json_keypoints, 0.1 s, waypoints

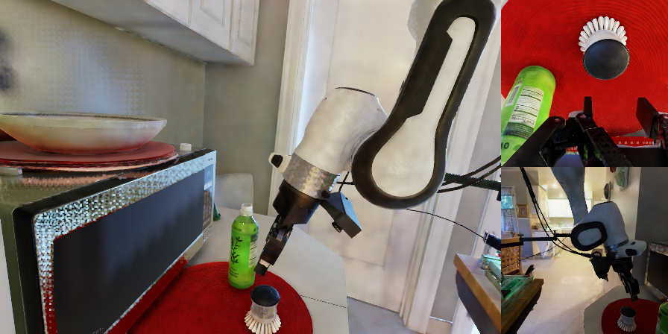R 548 46 145, 34 3 -94, -8 100 0, 49. Camera 440 497 428, 31 -93 -21, -94 -33 7
{"arm": {"points": [506.6, 41.9, 257.3, 550.6, 11.6, 144.5, 545.1, 80.0, 144.8]}}

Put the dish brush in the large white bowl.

{"arm": {"points": [505.6, 40.6, 248.6, 550.7, -6.5, 135.7, 542.4, 95.2, 136.0]}}
